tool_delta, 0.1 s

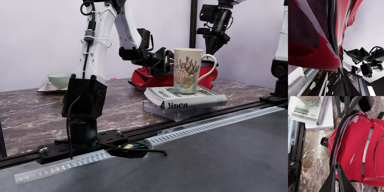R 275 101 1089, -37 89 -26, -61 -2 79, 8. L 133 141 1012, 88 25 42, 0 -86 51, 36. Camera 269, 0 25 97, 100 1 0

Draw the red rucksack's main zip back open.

R498503505500499500492 L501514507495501501501
